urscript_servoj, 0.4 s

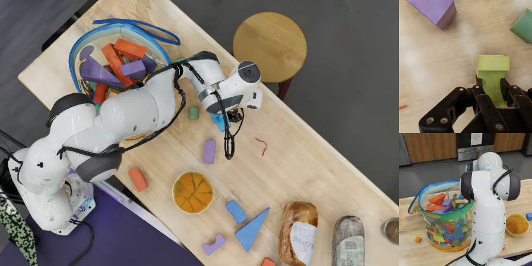R joints -26 27 -5 -102 1 118 -7, 308 516 18, -8 -20 -98, -91 41 -1, 31. Camera 421 216 1436, -10 14 -99, 85 53 -1
servoj([-0.4527, 0.4702, -0.0868, -1.7723, 0.0144, 2.0576, -0.1234])
rq_move(167)

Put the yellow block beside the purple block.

servoj([-0.4507, 0.3814, -0.0886, -1.7382, 0.0104, 1.9326, -0.1223])
rq_move(254)
